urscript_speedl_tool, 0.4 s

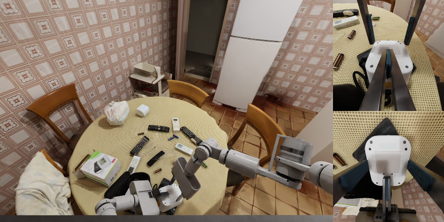R 41 810 285, -32 94 -12, 40 2 -91, 76. L -5 807 267, 72 61 33, 42 0 -91, 0. Base. Camera 879, 0 66 75, 100 0 0

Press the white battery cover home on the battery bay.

speedl(in_tool([0.002, 0.006, -0.001, -0.01, 0.00, -1.35]), a=5) # right
rq_move(116) # right
speedl(in_tool([0.000, 0.000, 0.000, 0.00, 0.00, 0.00]), a=5) # left
rq_move(255) # left
set_base([0.000, 0.000, 0.000])
